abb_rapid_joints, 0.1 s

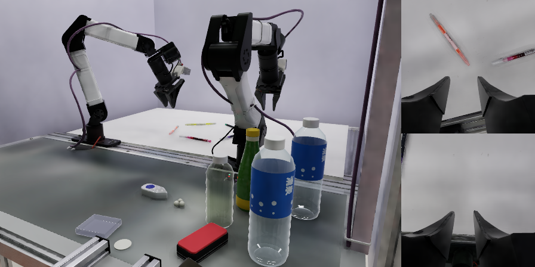R joints -2 49 49 -55 -4 -5, 207 -304 161, 57 4 -82, 6 -100 0, 31. L joints -45 76 59 -43 -16 -23, 239 118 134, 53 -14 -84, -28 -96 -2, 45. Camera -770 -561 325, 85 45 -26, 47 -88 0
T_ROB_R: MoveAbsJ [-2.4,49.5,49.5,-54.5,-3.7,-4.7], vmax, fine, tool0;
T_ROB_R: g_MoveTo 31.5;
T_ROB_L: MoveAbsJ [-45.1,75.9,58.8,-43.4,-15.9,-23.5], vmax, fine, tool0;
T_ROB_L: g_MoveTo 45.4;

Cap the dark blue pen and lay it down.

T_ROB_R: g_MoveTo 31.7;
T_ROB_L: MoveAbsJ [-30.3,61.6,52.6,-48.5,-3.7,-6.1], vmax, fine, tool0;
T_ROB_L: g_MoveTo 46.2;
